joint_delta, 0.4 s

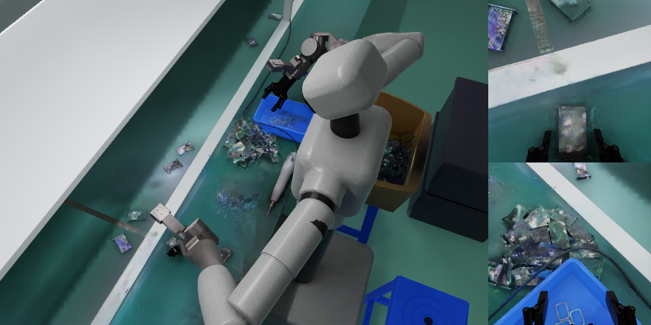R joints 97 113 -116 -116 44 16 45, 316 -352 127, 43 52 -74, 77 -64 0, 70. L joints -75 75 111 -118 -99 24 32, 395 281 20, 48 -13 -87, -26 -97 0, 50. Camera -24 676 1236, 23 -53 -81, -92 -40 0

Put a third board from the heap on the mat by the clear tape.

R500500500500500500500501 L465533476461467552518514
